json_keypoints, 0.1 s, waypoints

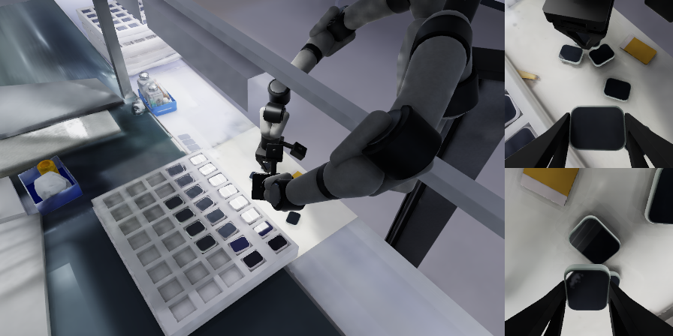R 354 19 38, 2 0 -100, 1 100 0, 36. L 308 164 115, 16 -70 -69, -98 -22 -1, 47. Camera 170 806 846, 20 -67 -71, -96 -29 0
{"right": {"points": [351.6, 19.1, 157.7, 353.3, -9.2, 37.7, 354.0, 47.0, 37.6]}, "left": {"points": [288.5, 248.3, 198.2, 275.3, 156.7, 114.7, 341.0, 171.3, 115.4]}}

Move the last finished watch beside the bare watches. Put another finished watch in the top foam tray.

{"right": {"points": [322.5, 33.9, 157.3, 323.2, 8.5, 37.4, 323.4, 58.1, 37.2]}, "left": {"points": [310.6, 263.7, 197.3, 310.9, 173.1, 112.9, 368.5, 193.4, 113.5]}}
